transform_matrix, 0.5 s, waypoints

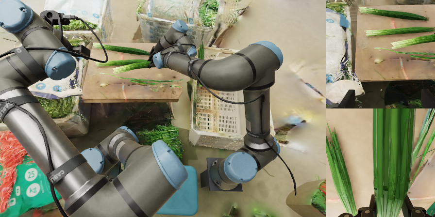R 618 107 104, -9 54 -84, -99 -15 1, 36. L 374 370 409, 46 0 -89, 2 -100 1, 88. Camera -131 26 956, 46 -1 -89, 2 -100 2
right matrix: 0.123 -0.988 -0.087 0.618 -0.829 -0.151 0.538 0.107 -0.545 0.006 -0.838 0.104; gripper: 0.036
left matrix: 0.890 0.017 0.455 0.374 0.021 -1.000 -0.004 0.370 0.455 0.013 -0.890 0.409; gripper: 0.088

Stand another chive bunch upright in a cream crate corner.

right matrix: 0.150 -0.984 -0.091 0.622 -0.834 -0.176 0.522 0.085 -0.530 -0.002 -0.848 0.120
